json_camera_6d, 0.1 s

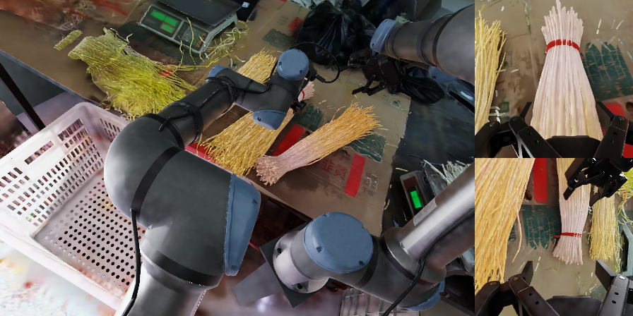R 373 -261 880, -68 23 70, -58 -74 -33, 87. L 170 -195 922, 12 10 99, 76 63 -15, 87. Camera 690, 17 -54 -83
{"right": {"position": [0.373, -0.261, 0.880], "rotation": [-0.443, 0.632, -0.637, -0.585, -0.741, -0.329], "gripper": 0.087}, "left": {"position": [0.170, -0.195, 0.922], "rotation": [0.640, -0.769, -0.001, 0.760, 0.632, -0.152], "gripper": 0.087}}

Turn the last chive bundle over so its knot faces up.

{"right": {"position": [0.364, -0.269, 0.883], "rotation": [-0.441, 0.631, -0.638, -0.579, -0.743, -0.334], "gripper": 0.088}, "left": {"position": [0.166, -0.187, 0.933], "rotation": [0.639, -0.769, 0.004, 0.760, 0.632, -0.151], "gripper": 0.087}}
